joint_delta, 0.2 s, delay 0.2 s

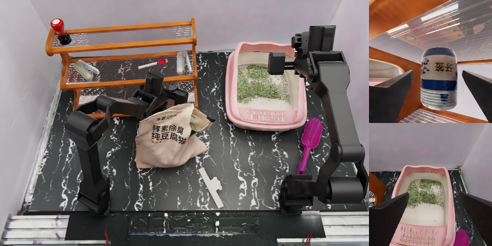R joints -1 69 74 -44 0 0, 353 -313 292, 78 -2 -62, -2 -100 0, 86. L joints -28 108 52 23 -3 175, 436 80 65, 76 -35 -55, 40 92 -3, 79. Camera -270 -11 951, 53 4 -85, 0 -100 -4

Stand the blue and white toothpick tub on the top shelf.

L496517516507490512487
